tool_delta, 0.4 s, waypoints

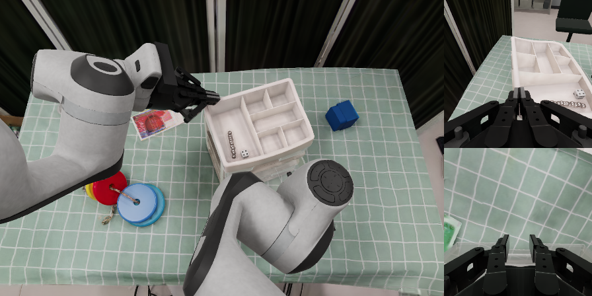R 146 749 149, -3 100 8, -94 0 -34, 28. L -21 584 356, 80 56 21, 26 0 -97, 1. Camera 847, 1 93 38, 100 -1 0

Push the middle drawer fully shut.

R459500510500468500500 L494502503500499500499
